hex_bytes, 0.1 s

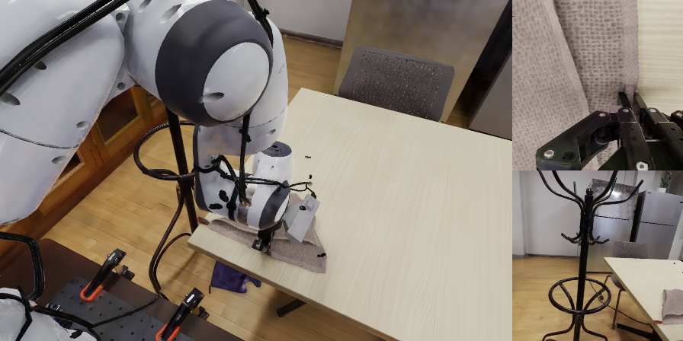R 26 779 483, -3 100 -5, -42 -6 -91, 9. Camera 799, 0 71 71, 100 0 0

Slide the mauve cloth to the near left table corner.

8047FD7FF800800800F6E
